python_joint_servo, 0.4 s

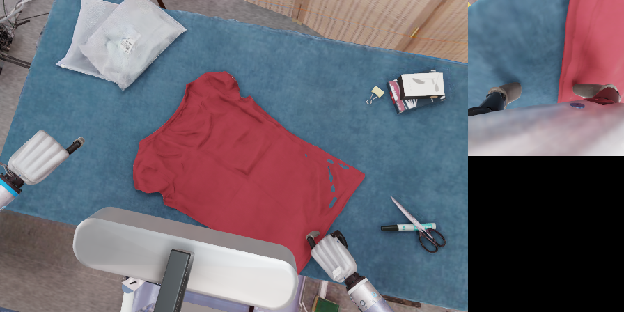R joints 22 -86 -13 -60 -115 77 -39, 288 -284 15, 35 -7 -94, 38 92 7, 65, tips -10 89 134, -19 146 143, -22 84 85, -39 81 76, -54 84 60. L joints -25 -49 16 -87 98 81 14, 331 418 183, 19 -3 -98, 80 -57 17, 97, tips 9 77 142, 17 165 140, 25 83 89, 39 87 72, 55 87 60. Camera 229 -31 1093, 21 5 -98, 23 -97 0
right.servo_j([0.387, -1.502, -0.220, -1.053, -2.007, 1.348, -0.684])
right.gripper.move(0.065)
right.move_thumb(-0.010, 0.089, 0.134)
right.move_index(-0.019, 0.146, 0.143)
right.move_middle(-0.022, 0.084, 0.085)
right.move_ring(-0.039, 0.081, 0.076)
right.move_little(-0.054, 0.084, 0.060)
left.servo_j([-0.429, -0.855, 0.275, -1.519, 1.713, 1.416, 0.245])
left.gripper.move(0.097)
left.move_thumb(0.009, 0.077, 0.142)
left.move_index(0.017, 0.165, 0.140)
left.move_middle(0.025, 0.083, 0.089)
left.move_ring(0.039, 0.087, 0.072)
left.move_little(0.055, 0.087, 0.060)

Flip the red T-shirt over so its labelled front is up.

right.servo_j([0.385, -1.512, -0.218, -1.037, -2.008, 1.350, -0.682])
right.gripper.move(0.037)
right.move_thumb(-0.009, 0.095, 0.128)
right.move_index(-0.020, 0.136, 0.142)
left.gripper.move(0.104)
left.move_index(0.017, 0.164, 0.140)
